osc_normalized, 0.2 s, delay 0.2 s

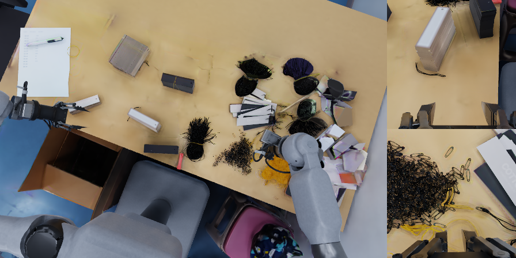R 477 -304 55, 3 13 -99, 100 -8 1, 16. L 330 352 108, 19 -68 -71, -98 -19 -9, 56. Camera 337 -68 1137, 10 3 -99, 36 -93 0

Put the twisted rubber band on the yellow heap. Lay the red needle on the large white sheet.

[0.000, 0.066, -0.008, 0.027, -0.001, -0.079, 0.64, 0.004, -0.326, 0.056, 0.181, -0.009, -0.342, -0.27]
